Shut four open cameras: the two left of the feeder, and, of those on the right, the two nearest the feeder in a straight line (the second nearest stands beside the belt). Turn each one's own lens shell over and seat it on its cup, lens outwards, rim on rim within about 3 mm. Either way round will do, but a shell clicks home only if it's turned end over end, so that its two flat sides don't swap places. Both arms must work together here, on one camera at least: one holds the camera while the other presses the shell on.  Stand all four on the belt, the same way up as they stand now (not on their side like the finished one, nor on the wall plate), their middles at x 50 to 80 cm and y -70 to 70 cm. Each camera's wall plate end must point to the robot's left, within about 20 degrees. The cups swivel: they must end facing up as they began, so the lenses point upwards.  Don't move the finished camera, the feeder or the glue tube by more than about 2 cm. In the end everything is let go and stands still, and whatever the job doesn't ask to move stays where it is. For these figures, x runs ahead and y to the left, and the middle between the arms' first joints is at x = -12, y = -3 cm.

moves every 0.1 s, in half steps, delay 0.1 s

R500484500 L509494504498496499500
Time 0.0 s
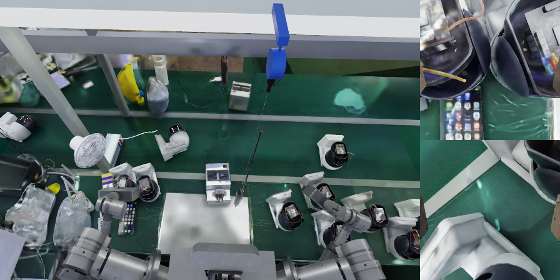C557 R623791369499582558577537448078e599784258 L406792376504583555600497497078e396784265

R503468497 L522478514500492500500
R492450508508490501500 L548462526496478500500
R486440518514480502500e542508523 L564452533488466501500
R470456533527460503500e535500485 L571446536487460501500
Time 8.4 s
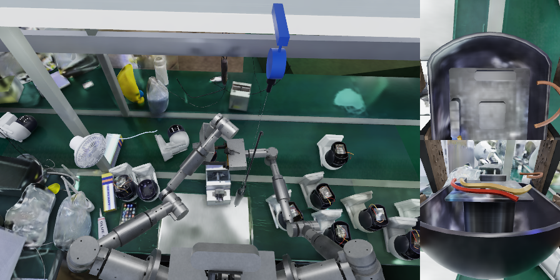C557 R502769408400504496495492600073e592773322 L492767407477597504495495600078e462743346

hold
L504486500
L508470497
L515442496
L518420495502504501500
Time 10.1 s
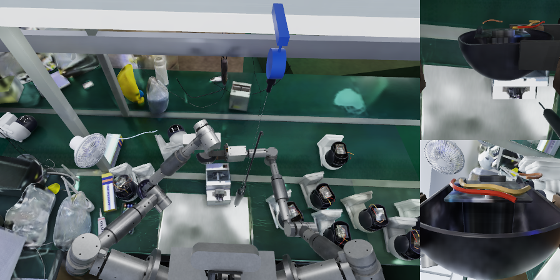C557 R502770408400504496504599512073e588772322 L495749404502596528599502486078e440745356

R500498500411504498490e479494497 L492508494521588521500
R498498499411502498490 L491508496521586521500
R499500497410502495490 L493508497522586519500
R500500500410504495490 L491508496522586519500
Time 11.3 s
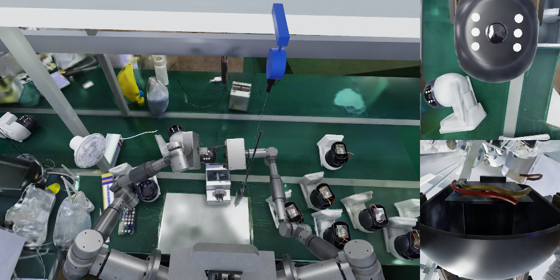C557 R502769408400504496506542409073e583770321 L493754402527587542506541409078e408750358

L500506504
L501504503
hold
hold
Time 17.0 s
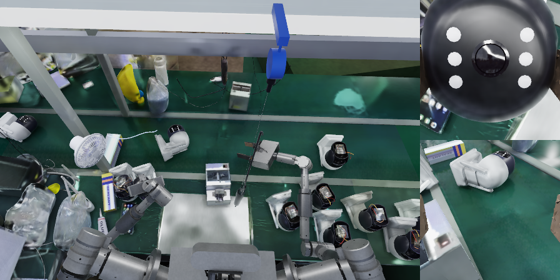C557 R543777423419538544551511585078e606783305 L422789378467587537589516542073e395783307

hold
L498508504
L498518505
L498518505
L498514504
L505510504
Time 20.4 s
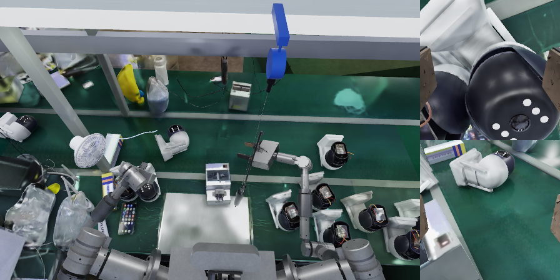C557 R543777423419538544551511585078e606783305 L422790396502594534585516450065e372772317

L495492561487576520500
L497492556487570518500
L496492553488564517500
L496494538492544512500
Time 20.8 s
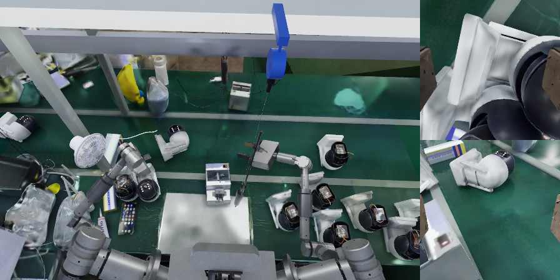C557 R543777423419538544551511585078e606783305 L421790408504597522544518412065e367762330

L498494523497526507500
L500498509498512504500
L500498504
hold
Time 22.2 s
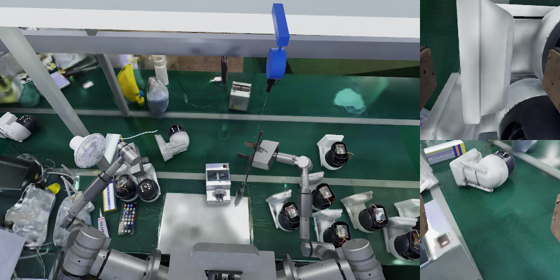C557 R543777423419538544551511585078e606783305 L415803409504598520533518407065e362761326

L498548505
L499540506
L500532504
L499516502500500500460
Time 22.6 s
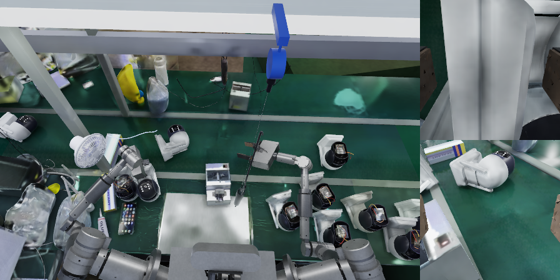C557 R543777423419538544551511585078e606783305 L415810410504598521533518407065e362763324

L500504500500500500460
L500500500500500500460
L500500500500500500461
L500500500500500500461
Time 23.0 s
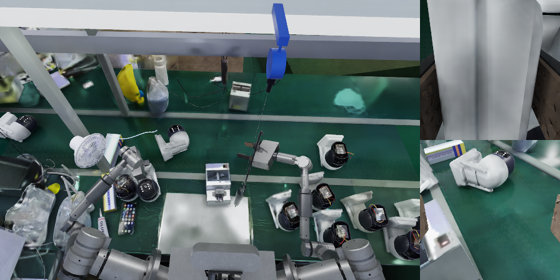C557 R543777423419538544551511585078e606783305 L414811410504598520533518407040e362763323

L500500500500500500461
L500484500
L500470500
L502456501500496500490
L507442503500490500490
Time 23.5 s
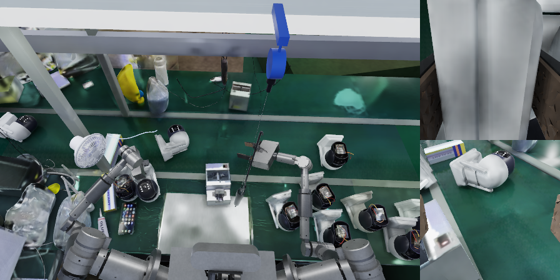C557 R543777423419538544551511585078e606783305 L414807410503598520534517408040e364763325

L522462505500470500490
L536488507500452500490
L547500508500444500490
L550502507500440500490
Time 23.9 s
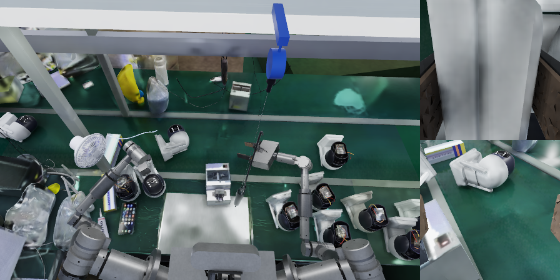C557 R543777423419538544551511585078e606783305 L420803411496598519562517424040e371764331

L549500509501440498490
L549500509501440498490
L547500508500440500490e587516526
L550500507500440500490e590512525
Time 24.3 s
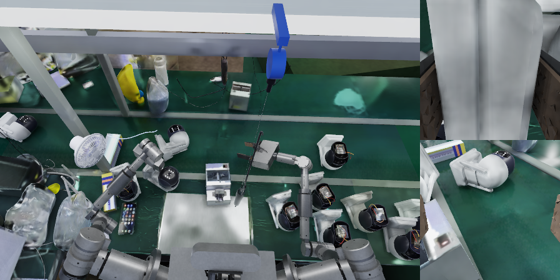C557 R543777423419538544551511585078e606783305 L429803412487598515590518460040e387767337

L552500506500440500490
L551500509500440500490
L551500509500440500490
L552498510502440501490
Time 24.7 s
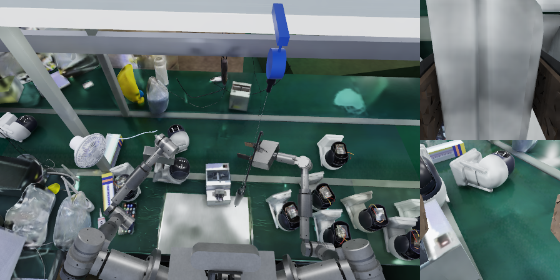C557 R543777423419538544551511585078e605783305 L438804414481598508598519505040e404767342

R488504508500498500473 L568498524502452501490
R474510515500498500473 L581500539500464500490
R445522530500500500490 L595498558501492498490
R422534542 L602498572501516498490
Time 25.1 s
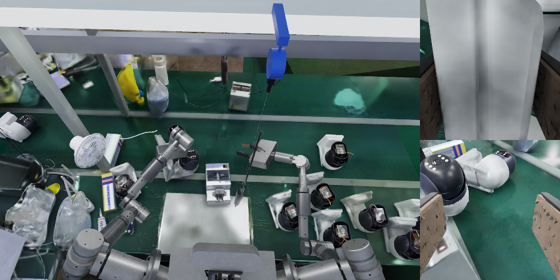C557 R538780426419538544551512585054e603781308 L455803422480598504594518528035e419761349

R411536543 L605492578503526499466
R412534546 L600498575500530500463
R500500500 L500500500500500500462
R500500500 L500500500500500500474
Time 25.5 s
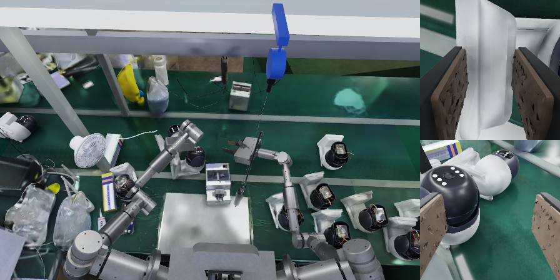C557 R524785431418538542550512586053e597779312 L461803429478597506596520521003e425755354

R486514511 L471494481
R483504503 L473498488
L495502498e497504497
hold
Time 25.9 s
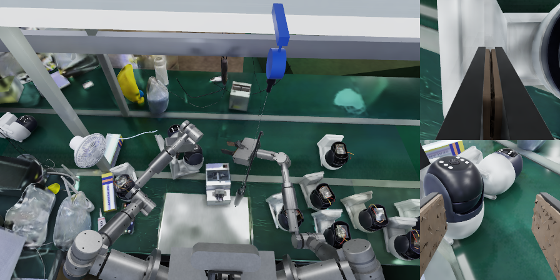C557 R523787433418538543551512585053e597779312 L458803427477597505595521522000e424755354

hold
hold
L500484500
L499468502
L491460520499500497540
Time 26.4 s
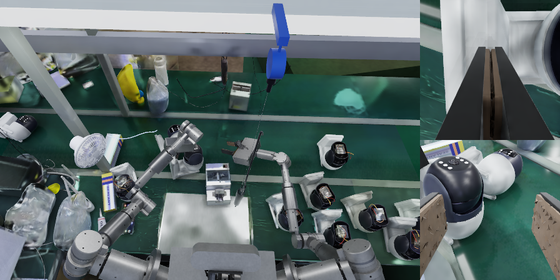C557 R523787433418538543551512585053e597779312 L458801426476597504595522522000e424754355

L483458538498498495540
L482464540498496495540
L487470534497498497526
L494484519499500497513
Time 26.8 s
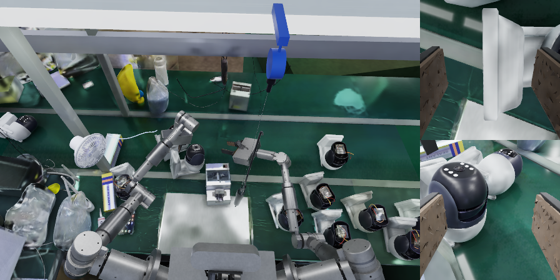C557 R523787433418538543551512585053e597779312 L454794433480598501595520523061e424749359

L499494506
hold
hold
hold
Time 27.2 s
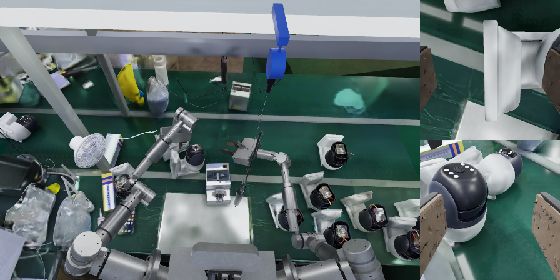C557 R523787433418538543551512585053e597779312 L454792434480598502595519523064e424748360

L504514491
L509530480499498502500
L510550472
L513564466498498504500
L502564475
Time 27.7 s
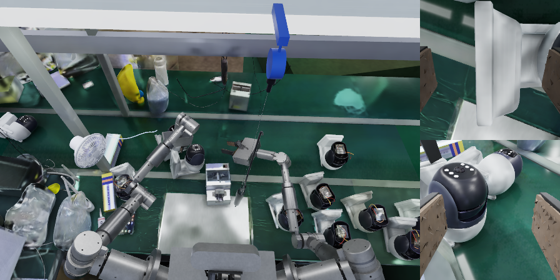C557 R523787433418538543551512585053e597779312 L456802429479598501595520525064e424752357

L495558487
L492548492
L491540496
L495522498500500500460
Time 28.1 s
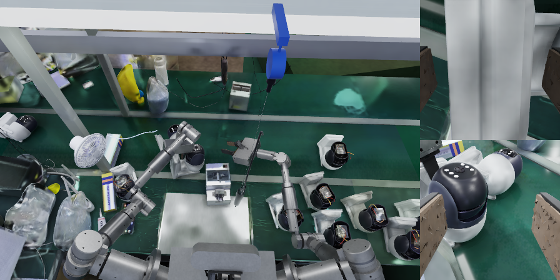C557 R523787433418538543551512585053e597779312 L456811428479598501595520525064e423756353

L498506499500500500460
L498502499500500500460
L500500500500500500461
L500500500500500500461
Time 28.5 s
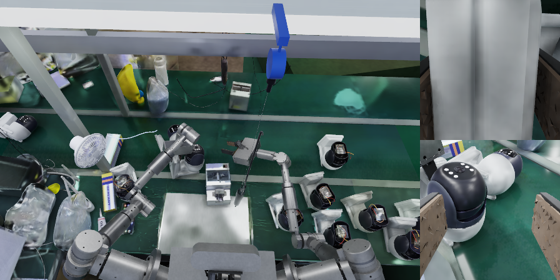C557 R523787433418538543551512585053e596779313 L456813427479598501595520525040e423757352

L500500500500500500461
R488504508499500493500 L500484500
R474506515497498488500 L500470500
R468504517498496486500 L518472508504506500490
R468506517498498486500 L539476522509510500490
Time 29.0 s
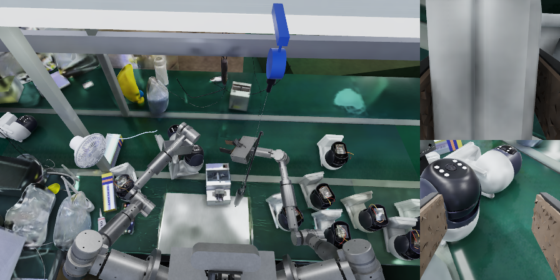C557 R519788435421544542551510586053e596777316 L456810427479598501595521524040e425756353

R481502509499498493500 L568488535515520500490
R495500502 L592498545519526502490
L585502540517524501490
L568498535515518500490
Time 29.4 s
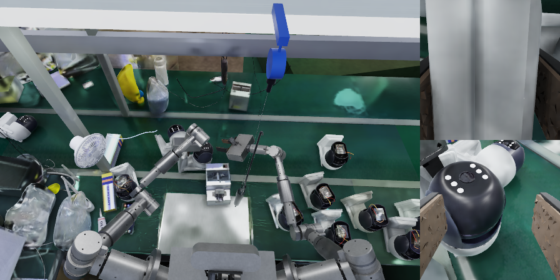C557 R516788436422547541550509586053e595775319 L472809435480597516598519510040e430753354

L539510520509510500490
L516522509
L504524502
L502520501
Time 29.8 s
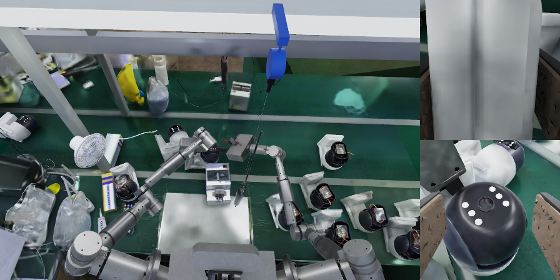C557 R516788436422547541550509586053e595775319 L477813437480596520598519506040e434752354

L502512501
hold
hold
hold
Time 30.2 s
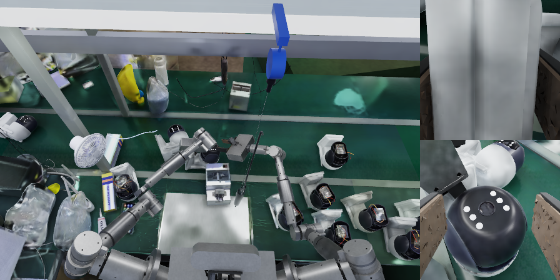C557 R516788436422547541550509586053e595775319 L477813438480596521598519504041e434752353

R489506506500502500475
R478514510499502502475
R470520513498502504490
R467522516499502506500
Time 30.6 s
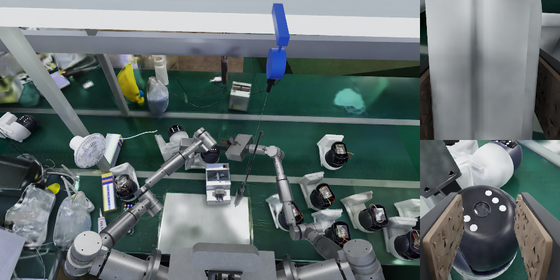C557 R514791439422547542552510585030e594774320 L477813438480596521598519504041e434752353

R468520512
R474522510
R484520506
R493518501
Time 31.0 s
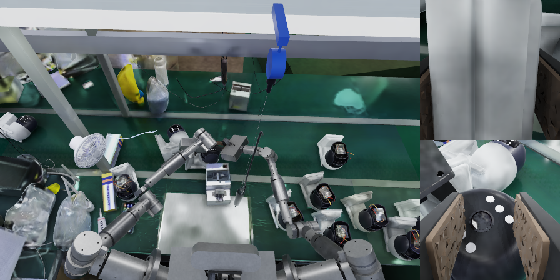C557 R509796441421545542552510585029e591773321 L477813438480596521598519504041e434752353

R496518500
R496518498
R496516498
R498518499
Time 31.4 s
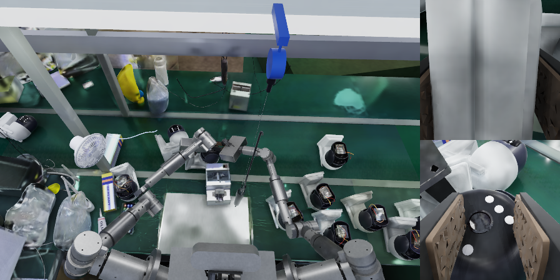C557 R508797441421544542552512585029e591773321 L477813438481596521598519504041e434752353

R500512500
R500508500
R502508501
R503508499
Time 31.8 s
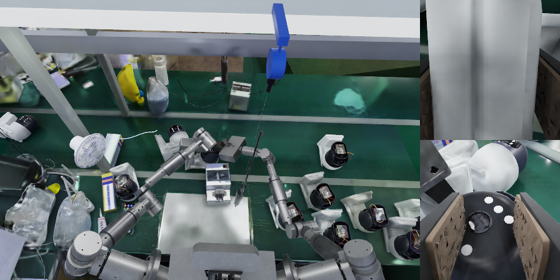C557 R507797442420543543552512585029e591773321 L477813438481596521598519505041e434752353

R503508499
R501508498
R501508498
R503508499
R509494495
R517482492
R526462476503492503540 L500498500503498499523
R533442466505486509540 L500498500503498499523
R538432445512472516532 L502484501502498501517
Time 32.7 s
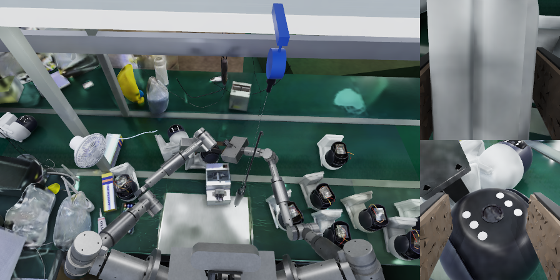C557 R511791436417541538546511588068e593775319 L477812438481596522598518506063e434752354

R539426428519460522510 L507468499
R544424421519456526500 L511440496500498500500
R546420417521454527500 L511418494502496501500
R541428428518458523500 L490434487508478501500
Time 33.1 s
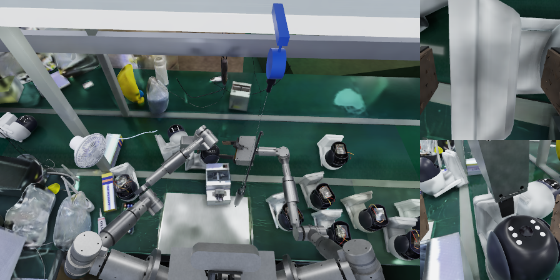C557 R519775419403521514514502599077e599775320 L479802437479595521598520508063e435751354

R536438439515464520500 L469460482514462504500
R525458459512476512500 L445478471519444506500
R515476476508486508500 L430484465523430508500
R505490489503494503500 L425488462523426508500
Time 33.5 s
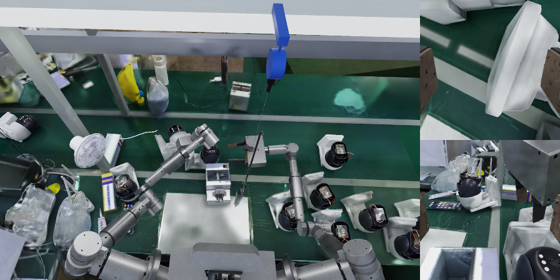C557 R525766410401511496495494600077e603774323 L468794433466591523585519550063e434752353

R501496498 L425486462525426509500
L426486460525426509500
L426486460525426509500
L423484461525426509500
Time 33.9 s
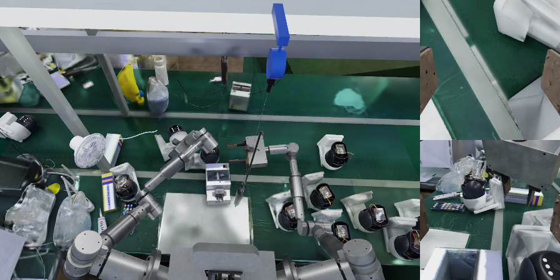C557 R525766409401510495495493600077e603774324 L452791425448584515542510590063e433756350

L423484461524426506500
L403490461522432505500
L386496462519438506500
L373504465515452507500
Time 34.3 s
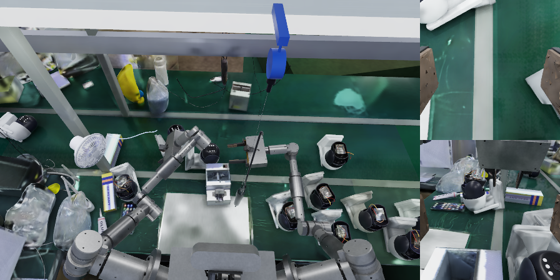C557 R525766409401510495495493600077e603774324 L433789416440580500492495600063e428760348

L372510469509468504500
L368512472507472503500
L368512472509472504500
L378510474509474504500e443528470
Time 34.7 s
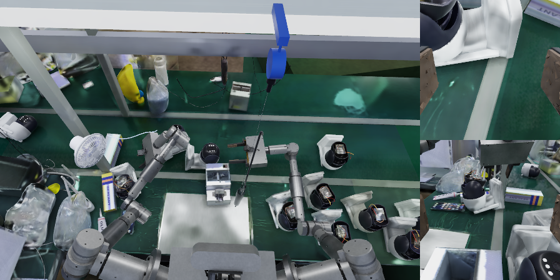C557 R525766409401510495495493600077e603774324 L407791411439579492471487595063e415766344

L387510474508476501500e451524472
L421508480504484500500
L449504486502490501500
L476500494
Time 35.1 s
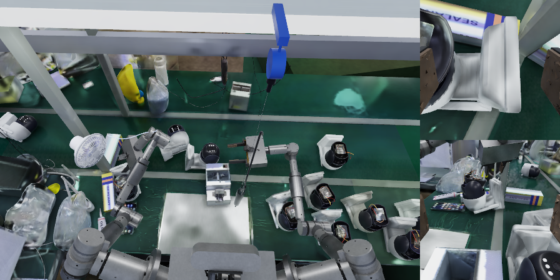C557 R525766409401510495495493600077e603774324 L389793406440578486459484590063e406770340

L492500499
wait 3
L499514506502502501494
L498528514502504501494
L491546520499506502500
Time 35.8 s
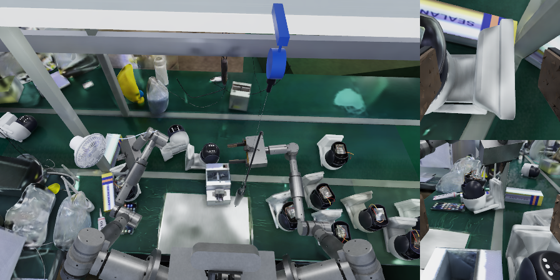C557 R525766409401510495495493600077e603774324 L388795409439579488460482590058e405770339

L488560523499506502500
L482558512
L476550500
L476542496
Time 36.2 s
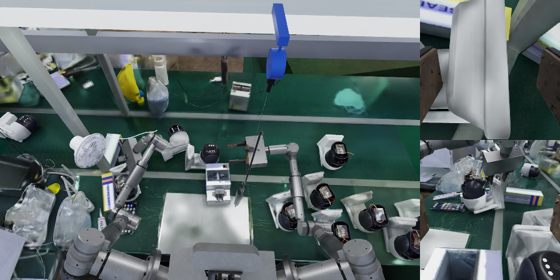C557 R525766409401510495495493600077e603774324 L384806412438578490462482591057e404772337

L480534496
L488518497500500500460
L496506498500500500460
L498500499500500500460
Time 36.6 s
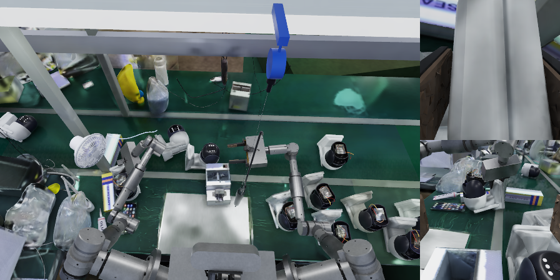C557 R525766409401510495495493600077e603774324 L382811410438578489463483591041e403773335

L500500500500500500460
L502500501500500500460
L500484500
L500470500
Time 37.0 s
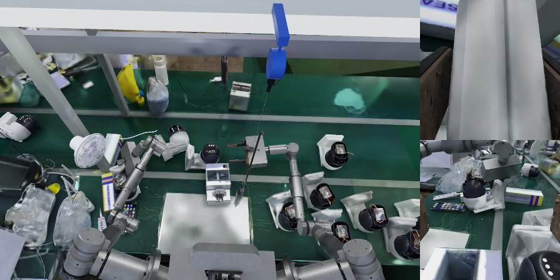C557 R525766409401510495495493600077e603774324 L382811410438578489462483591040e404773335

L523472497500504500490
L544476494500508500490
L578488487499514502490
L605498481499518502490
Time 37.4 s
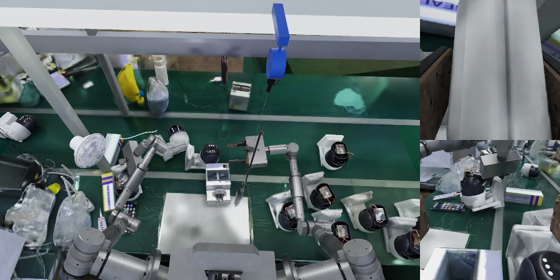C557 R525766409401510495495493600077e603774324 L390806409437577492467483593040e407773334

L621502479499522502490
L623500480499522502490
L624500478499522502490
L624500478499522502490
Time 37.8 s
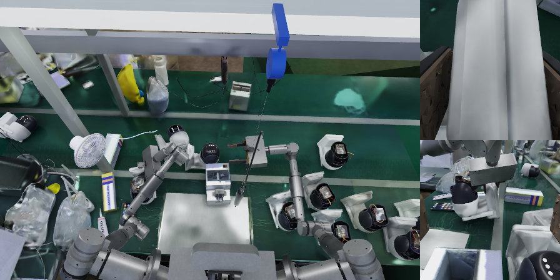C557 R525766409401510495495493600077e603774324 L416806405436577501481482597040e419775331

L624500478499522502490
L624500478499522502490
L624500478499522502490
L624500478499522502490
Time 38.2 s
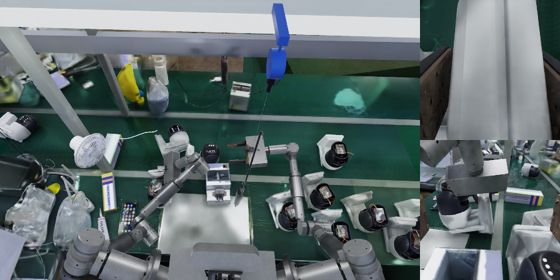C557 R525766409401510495495493600077e603774324 L442807400436576511496483598040e431774328

L600500483499518502490
L578500487499514502490
L544512494497508501490e511490509
L519524497e493496510
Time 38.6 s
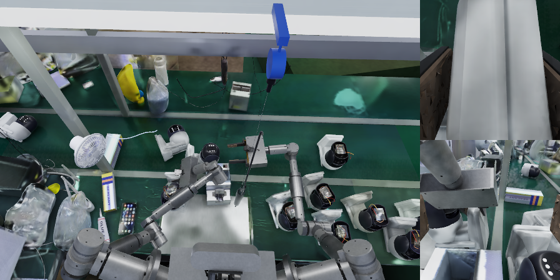C557 R525766409401510495495493600077e603774324 L459808397437576517506483598040e440772327

L504524500
L500520500
L498510499
Le491500505
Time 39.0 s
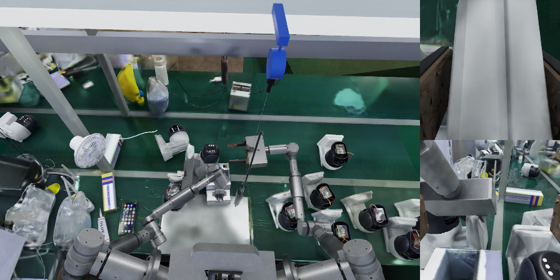C557 R525766409401510495495493600077e603774324 L459811397437575517507484598040e439772328

L502500501503500499514e491500505
L500500500503500499514
L500502500502500501510
hold
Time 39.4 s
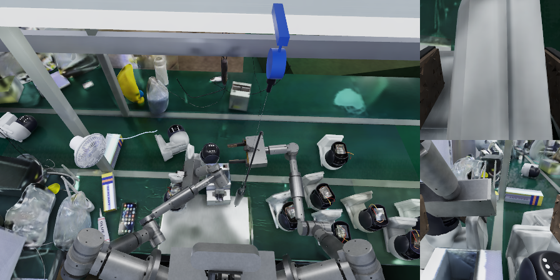C557 R525766409401510495495493600077e603774324 L459811398437575518507483598054e439772329

hold
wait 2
L507488499
L515476496
L527450493498502499500
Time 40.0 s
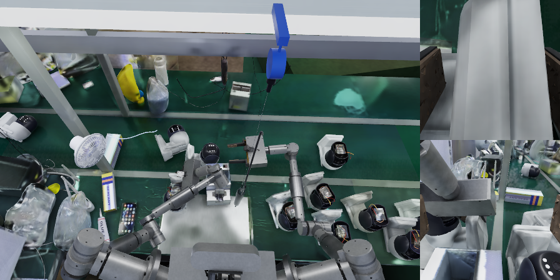C557 R525766409401510495495493600077e603774324 L460810397436574518507483598054e439771330

L539428491498504499500e517474530
L527424488493524497500e490486526
L509426484486542496500
L495426478482554496500
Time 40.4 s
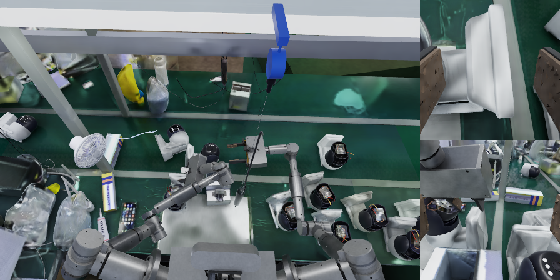C557 R525766409401510495495493600077e603774324 L466794395441577524524489596054e438768334

L492422474478564495500
L488446473476568494525
L487470470476570494525
L487490466476570494509
